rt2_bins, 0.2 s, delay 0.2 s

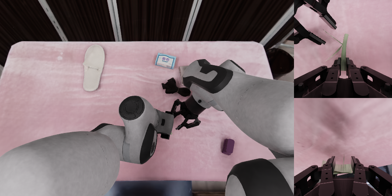R 425 -137 73, -40 50 -77, -70 -71 -10, 33. L 394 -59 77, 6 -26 -96, -98 17 -11, 10. Camera 217 -14 849, 38 0 -93, 4 -100 1

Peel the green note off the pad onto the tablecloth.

0 128 128 128 128 128 128 255 128 128 128 128 128 128 254
